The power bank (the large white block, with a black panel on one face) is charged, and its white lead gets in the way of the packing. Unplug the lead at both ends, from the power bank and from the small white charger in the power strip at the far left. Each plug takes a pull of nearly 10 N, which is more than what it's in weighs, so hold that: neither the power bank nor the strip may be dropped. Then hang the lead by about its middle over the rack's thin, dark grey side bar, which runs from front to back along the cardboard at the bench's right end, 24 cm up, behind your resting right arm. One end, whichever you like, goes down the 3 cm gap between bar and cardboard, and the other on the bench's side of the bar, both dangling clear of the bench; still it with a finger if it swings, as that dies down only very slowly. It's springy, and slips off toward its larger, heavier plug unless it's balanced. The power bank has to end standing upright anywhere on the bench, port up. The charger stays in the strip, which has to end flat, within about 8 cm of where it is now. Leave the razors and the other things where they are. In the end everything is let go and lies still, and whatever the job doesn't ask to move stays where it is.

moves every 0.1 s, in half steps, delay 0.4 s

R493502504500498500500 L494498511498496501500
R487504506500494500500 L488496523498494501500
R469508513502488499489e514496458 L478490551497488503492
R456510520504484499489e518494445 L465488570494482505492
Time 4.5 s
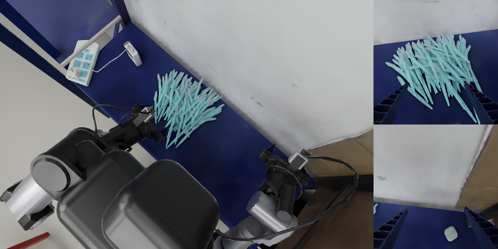C579 R589728266545560566582501443104e525721183 L477755306564556553563502422103e386694228

R440516526503478497482 L455482592494478505488e493530559
R433516529504474499487 L450480604492474507492e492532579
R428516530503474500482e511490458 L451480606494474508489
R433518526503476497487e522488455 L457480600494472505492
R430518529503474497482 L464490590495460504489
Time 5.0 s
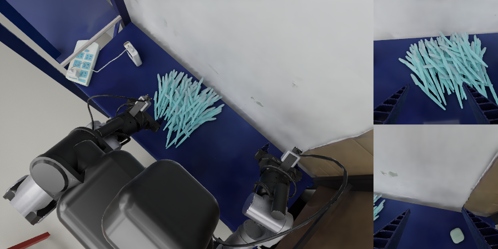C579 R582729270539559571587501451091e527721177 L471754318556561557571500430094e387698233

R431520528503474500488 L472494580500452503493
R433518529503476500482 L487500564502446499490
R433520526503476500488 L492506558502440499493e594554538
R430520529504474499482e517492486 L501510544503440497493e586542542
R431522528504474499487e522492489 L501510541508444501500
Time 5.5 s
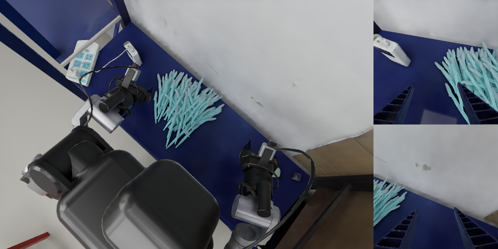C579 R564733278522555581596501473063e527719168 L458751342532567566589501455077e394709249

R437518525502478499485 L502516533514444501500
R449514523502482499490 L502518527518444503500e586516529
R465508517503486500492 L506520519517452504500e562508541
R477508510502492499500 L503514519517460507500
R493504504 L502512511511472504500
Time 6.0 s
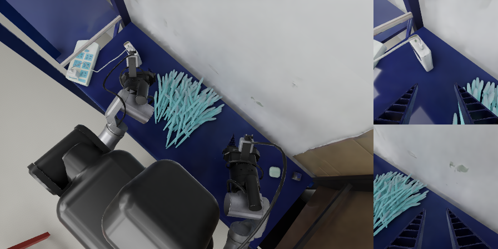C579 R546737285504552586600501495036e529718166 L454752357491562578599502510066e418721256

R496502501 L505510506507484502500e513498536
L500504503503492503500e494498529
hold
hold
hold
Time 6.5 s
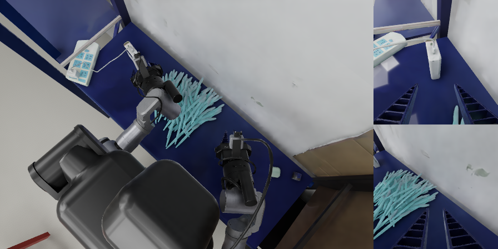C579 R540739288497550586600500503027e530718167 L453756361460551576588500547066e435723263

hold
L498506507503498500500
L495512512504494502500
L488524523507488505500e504494544
L486534533508484506500e510490563
L480538541507486508500
L478538545505488506500
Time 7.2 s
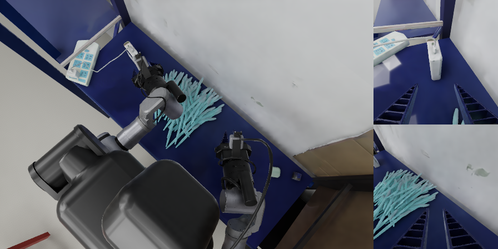C579 R540739288497550586600500503027e530718167 L453757362456549576587500550066e435723268

L470532545504492505500
L467524542e484486546
L472520532e476486542
L480510528
L493508517500502500468
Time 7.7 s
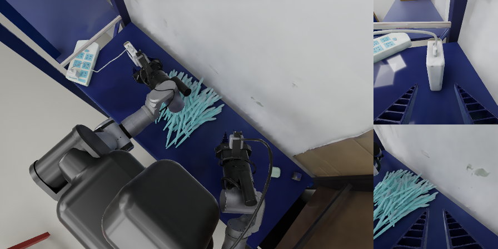C579 R540739288497550586600500503027e530718167 L449766371446542573580500560066e438720279

L494504508500500500468
L497502503500500500460
L498500504500500500462
L500500503500500500471e492496512
L498500501500500500471e492496512
